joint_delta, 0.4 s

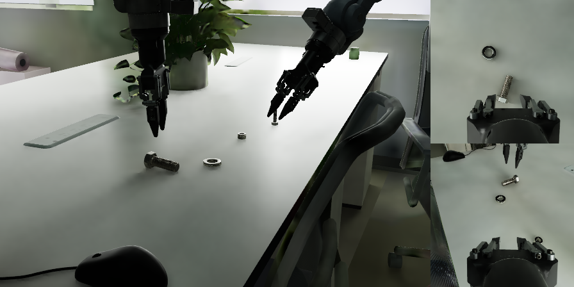R joints 42 28 -117 115 70 1 0, 398 -120 71, 35 61 -71, 86 -50 0, 33. L joints -41 -72 101 -65 -9 -35 58, 561 130 85, -6 0 -100, -24 97 1, 48. Camera 101 953 355, 36 -88 -31, -92 -38 0

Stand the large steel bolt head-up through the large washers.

R499500500500500501500501 L502518485454664424411501
